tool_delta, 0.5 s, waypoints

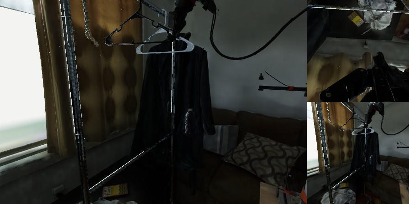R 74 -148 658, -37 90 23, -52 1 -85, 6. Camera 838, 0 19 98, 100 1 0

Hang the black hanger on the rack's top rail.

R513501506501500504494
